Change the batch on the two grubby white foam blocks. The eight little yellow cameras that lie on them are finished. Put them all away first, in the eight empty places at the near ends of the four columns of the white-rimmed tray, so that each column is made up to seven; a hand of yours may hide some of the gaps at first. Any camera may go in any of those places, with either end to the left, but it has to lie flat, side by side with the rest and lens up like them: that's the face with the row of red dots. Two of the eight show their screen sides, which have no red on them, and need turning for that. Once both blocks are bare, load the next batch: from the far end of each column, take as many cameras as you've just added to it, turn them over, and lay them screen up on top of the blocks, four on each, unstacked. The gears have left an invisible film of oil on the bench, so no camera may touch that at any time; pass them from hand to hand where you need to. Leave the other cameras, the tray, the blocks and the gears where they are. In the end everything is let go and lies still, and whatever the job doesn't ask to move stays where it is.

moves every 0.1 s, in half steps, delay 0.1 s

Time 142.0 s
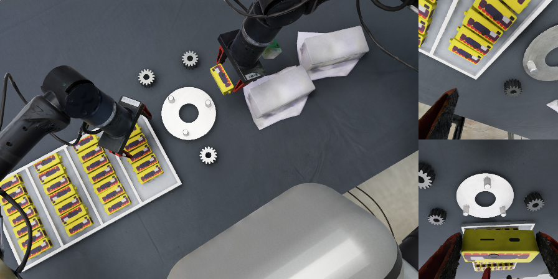C580 R508687316470593479548495412060 L464695285529595490537499593086

R433450505502494497490 L493424556499460495500
R433450505502494497490 L493422556499460495500
R433448505502494497490 L496422555499460495500
R433448505500496496490 L496422555500460493500
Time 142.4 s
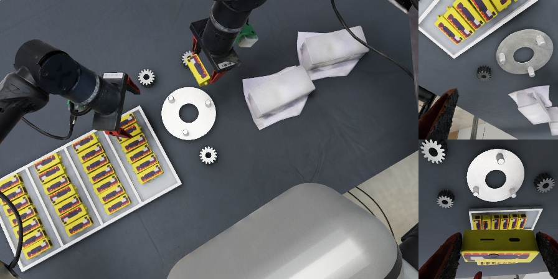C580 R497679317473594478549494413060 L463684294534594495512501599086

R434448503500496496490 L497424554500462493500
R432448502502494497490 L495424553499460495500
R432448502502494497490 L497424554499460495500
R432448502 L497422554500462493500
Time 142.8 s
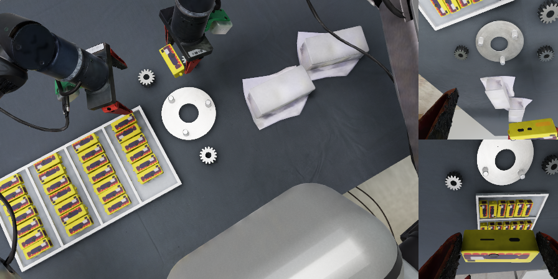C580 R483670319477595478551492414060 L462670304539592504480504598086

R432450502499496497490 L497422554500460493500
R434450503500494496490 L497422554499460495500
R447458499 L499436541499466495500
R462468494502496497490 L504452530499472495500
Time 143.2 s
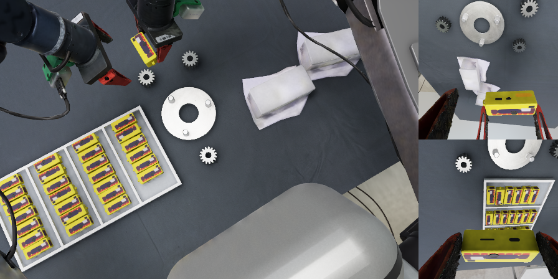C580 R471662321480595477553491415060 L461658314541590513454508588086

R481482496 L503472515500484496500
R494490499 L500484507
R501492498 L501490503
R503492499 L500490500
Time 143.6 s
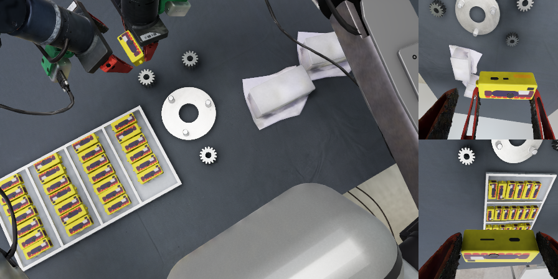C580 R467660320481596477554491416060 L461654316541590516446510584086

R503492499 L500490500
R503492499 L497492501
R502494501 L499496502
R502496501
